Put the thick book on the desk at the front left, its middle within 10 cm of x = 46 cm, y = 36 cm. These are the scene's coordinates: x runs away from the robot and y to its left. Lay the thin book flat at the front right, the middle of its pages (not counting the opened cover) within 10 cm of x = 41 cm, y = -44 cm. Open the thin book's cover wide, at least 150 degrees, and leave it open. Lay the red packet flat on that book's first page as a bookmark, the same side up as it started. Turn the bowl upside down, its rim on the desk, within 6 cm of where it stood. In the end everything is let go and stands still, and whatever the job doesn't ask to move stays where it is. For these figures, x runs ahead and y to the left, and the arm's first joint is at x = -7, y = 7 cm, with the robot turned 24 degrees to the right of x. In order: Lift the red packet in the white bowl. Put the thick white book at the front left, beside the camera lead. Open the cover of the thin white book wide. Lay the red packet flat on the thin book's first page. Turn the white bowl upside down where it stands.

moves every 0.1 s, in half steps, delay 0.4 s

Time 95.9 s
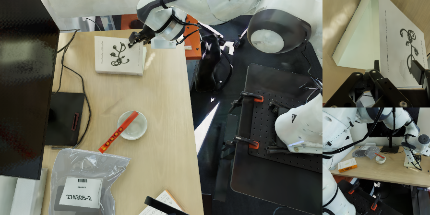C567 R468705417440580501431449449051e568587347

R524470436517454478500
R526472437517454478495
R526474435518454476495
R527476433516454476493
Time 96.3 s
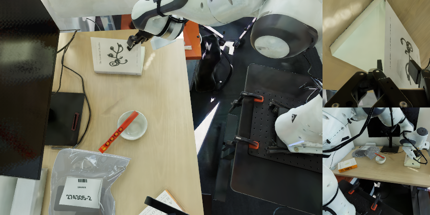C567 R467702412448585499438462431047e567584342

R527478431516452476500
R528480429516454476494
R529484432516456476500
R533490445510466480500
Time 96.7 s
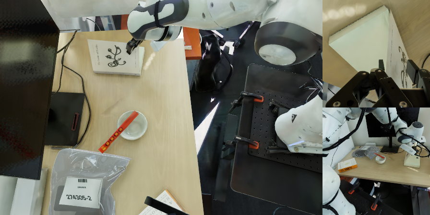C567 R466698405458591501452478415041e567581336

R537492453508470481500
R539492460505472483500
R540492464505474485500
R540492466505476485500
